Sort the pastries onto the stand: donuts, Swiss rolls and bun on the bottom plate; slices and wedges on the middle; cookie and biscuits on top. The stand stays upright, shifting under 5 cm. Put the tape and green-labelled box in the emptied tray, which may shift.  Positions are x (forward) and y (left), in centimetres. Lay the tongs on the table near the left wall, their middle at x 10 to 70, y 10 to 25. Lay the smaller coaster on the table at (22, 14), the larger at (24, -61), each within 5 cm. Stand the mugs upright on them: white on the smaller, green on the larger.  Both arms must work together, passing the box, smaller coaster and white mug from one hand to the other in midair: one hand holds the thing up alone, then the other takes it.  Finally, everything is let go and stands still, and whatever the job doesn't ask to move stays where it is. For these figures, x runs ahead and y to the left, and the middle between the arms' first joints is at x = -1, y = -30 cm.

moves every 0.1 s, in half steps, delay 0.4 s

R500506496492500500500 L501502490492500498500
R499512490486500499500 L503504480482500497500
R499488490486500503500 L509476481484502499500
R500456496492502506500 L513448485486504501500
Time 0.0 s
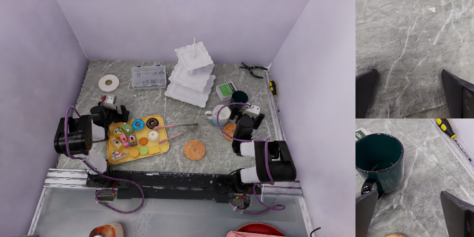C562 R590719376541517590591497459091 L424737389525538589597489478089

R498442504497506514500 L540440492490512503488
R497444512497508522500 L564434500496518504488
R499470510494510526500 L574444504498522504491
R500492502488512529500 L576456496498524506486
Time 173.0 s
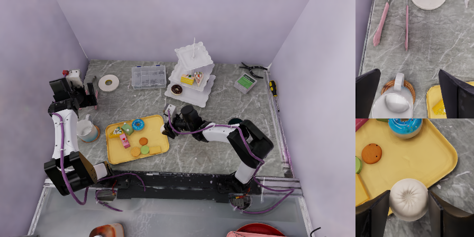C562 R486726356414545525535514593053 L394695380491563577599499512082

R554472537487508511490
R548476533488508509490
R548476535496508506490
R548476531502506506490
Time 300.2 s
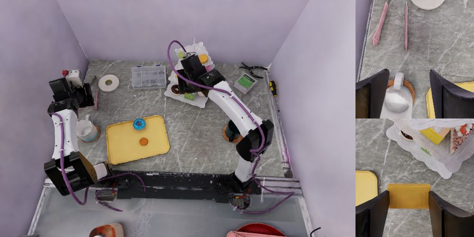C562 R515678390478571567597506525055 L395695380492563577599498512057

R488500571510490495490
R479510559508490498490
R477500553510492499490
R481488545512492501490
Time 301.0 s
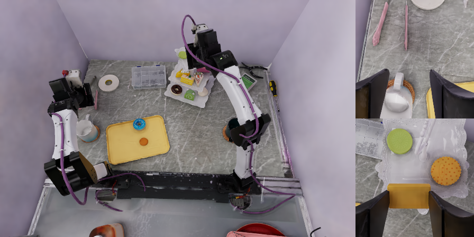C562 R519664412474557578595502531055 L395695380492563577599498512057

R490526527506494500490
R489534523504494498490
R491530521504494498490
R493508518508494502490
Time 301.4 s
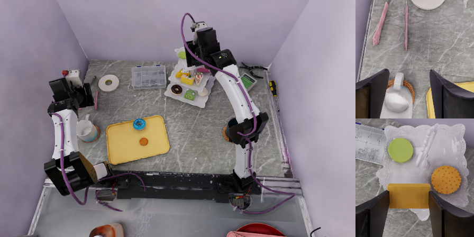C562 R518663414473555579595502531055 L395695380492563577599498512057

R493502516508494502490
R495504514508494502490
R495500512508494502490
R497494512508494502490
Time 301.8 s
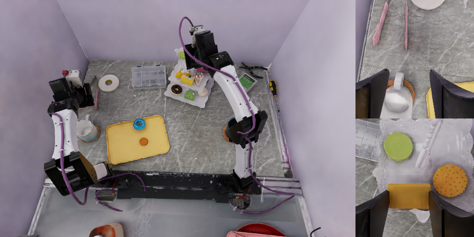C562 R518670414474558577595502531055 L395695380492563577599498512057

R498490508508494502490
R498490506506496502490
R498488506506496502490
R498488506506496502515
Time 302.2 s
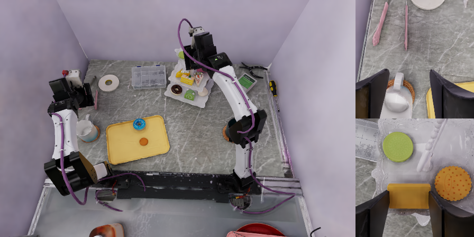C562 R517672415474557577595502531055 L395695380492563577599498512057

R498488506506496502515
R498490506506496502513
R498490504506498502500
R498488500
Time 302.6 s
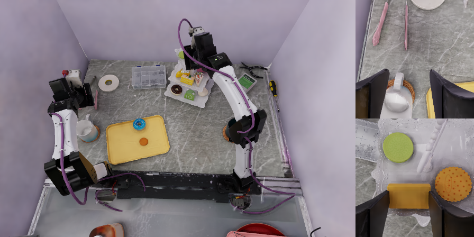C562 R517672415473557577595502532056 L395695380492563577599498512057

R500486498
R500484496
R500490496
hold
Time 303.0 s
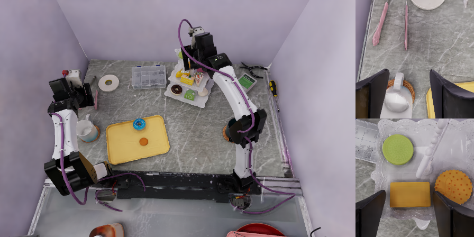C562 R517672417472556578594501533069 L395695380492563577599498512057

R500506500
R498510500
R500510500
R500510500
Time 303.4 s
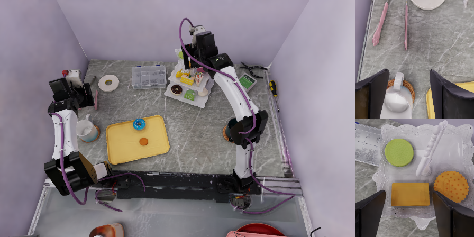C562 R517669416471554579594502533069 L395695380492563577599498512057

R500510500
R498508500
R500506500
R500506500
R500506502
R498506500
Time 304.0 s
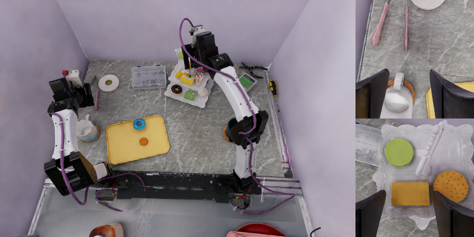C562 R517670416471554579594502533069 L395695380492563577599498512057

R500506500
R500506500
R500506502
R498506500
R500506500
R500504502
R500504502
R498504502
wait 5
R500496500
R500494500
R500494500
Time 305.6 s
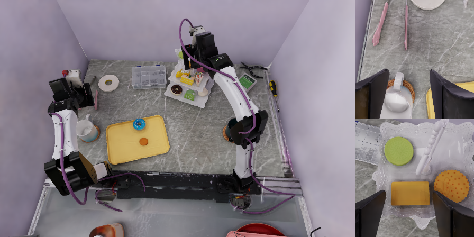C562 R517671416472555579594502533069 L395695380492563577599498512057

R502494496498500498500
R504492492496500498500
R505478490
R505468488
R507458482502500500500
R509454475504500502500
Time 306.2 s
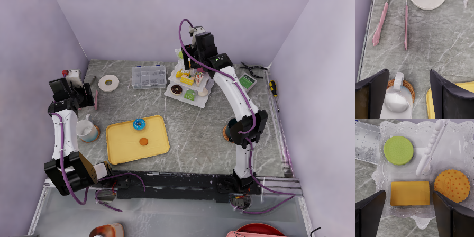C562 R517670416472556578594501533069 L395695380492563577599498512057

R508466459506500500500
R509460443510498501500
R492468424516496499500
R469468416522492501500
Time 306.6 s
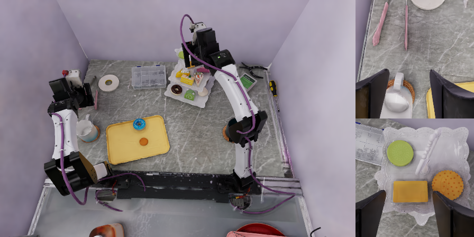C562 R518666415472555578594501533069 L395695380492563577599498512057

R460464438526492502500
R453480453524492503500
R454498465522494503500
R451520457518492501500
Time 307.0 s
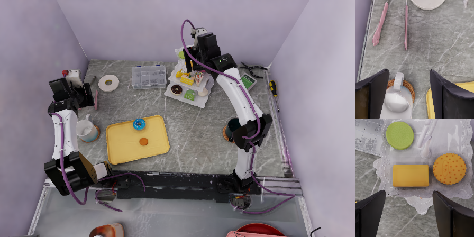C562 R518668406472557577594500534069 L395695380492563577599498512057

R462508464516494503500
R460500464518494505500
R462496464519496509500
R455510455519494509500
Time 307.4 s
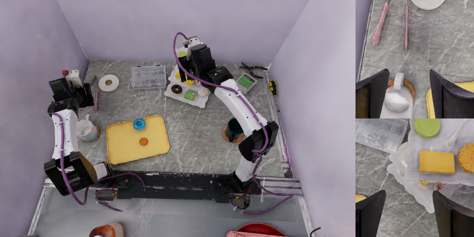C562 R510672398468554578592497540069 L395695380492563577599498512057

R462502460514494507500
R460506464514494507500
R460510464512494507500
R455526455510494505500
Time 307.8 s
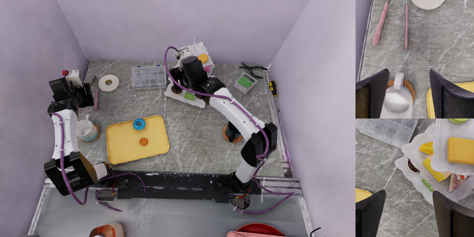C562 R504679392464553577589495545069 L395695380492563577599498512057

R464518460508494506500
R462516460510494503500
R460516464510494503500
R453530457508490502500
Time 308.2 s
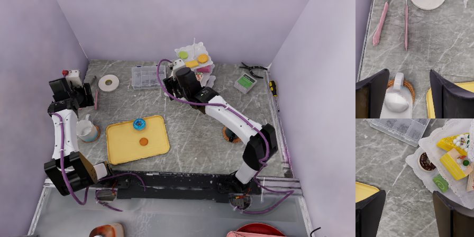C562 R497686386460552576587494549069 L395695380492563577599498512057

R462522464506492502500
R462530464506492500500
R460540464506492498500
R451558455504490494500
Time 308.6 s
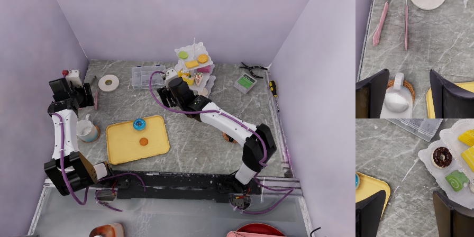C562 R490692379457552574584492554069 L395695380492563577599498512057

R462554462504492494500
R462554462504492494500
R464550460504492498500
R455554453506490498500
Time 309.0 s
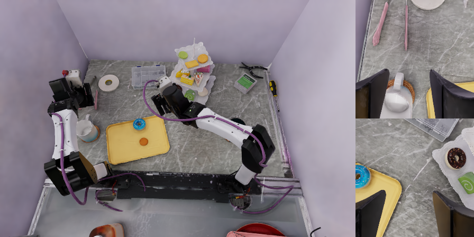C562 R484696373452551572580491559069 L395695380492563577599498512057

R445562445504490502500
R441564447504494508500
R441558451505496512500
R443554453505500520500
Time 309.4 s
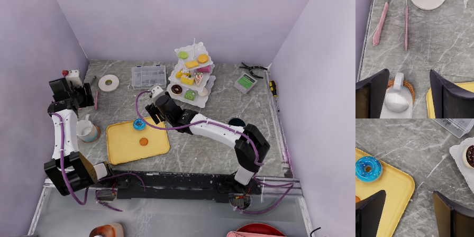C562 R477703367449552568576490564069 L395695380492563577599498512057

R443550453504502526500
R443550453502504528500
R460532468501504524500
R468530470501504520500
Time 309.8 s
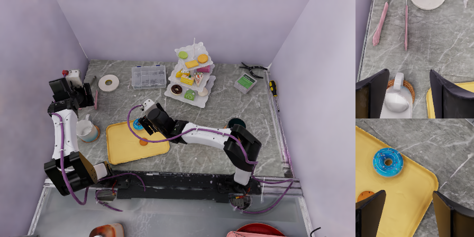C562 R468714358445552565572490569069 L395695380492563577599498512057

R480526469501504518500
R482530467501504516500
R486538463499502510500
R490534469498502508500
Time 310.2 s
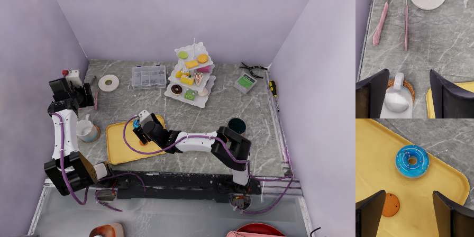C562 R461721352440547564571496570069 L395695380492563577599498512057

R495522480500504508500
R501518484500504506500
R503518486
R505522484
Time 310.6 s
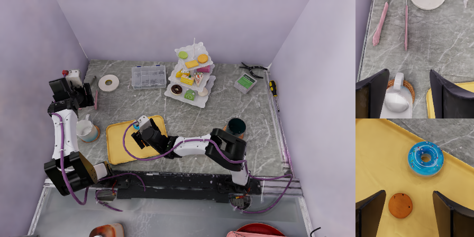C562 R457726347437545563571500570069 L395695380492563577599498512057

R505526482500502500500
R507528480
R507528480500500498500
R509522483
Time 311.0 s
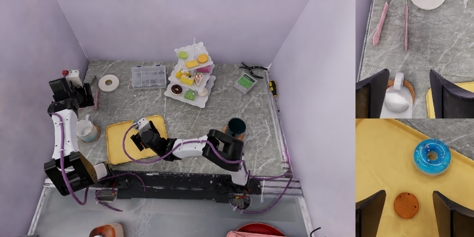C562 R456727346436543564571501570069 L395695380492563577599498512057

R509518487
R509514489
R507512490
R509512489
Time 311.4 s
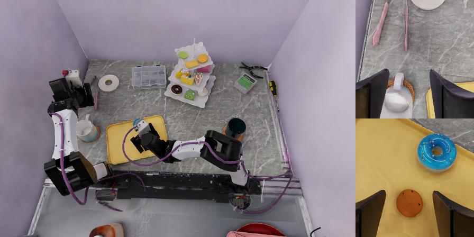C562 R456730344436544563571501571069 L395695380492563577599498512057

R509512489
R508510492
R504504498
hold
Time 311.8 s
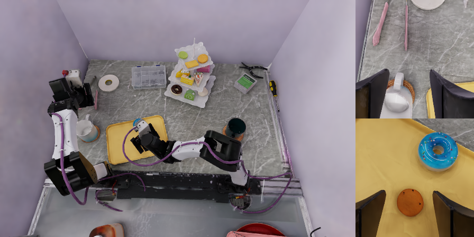C562 R456730344436544563571501571069 L395695380492563577599498512057

hold
hold
hold
hold
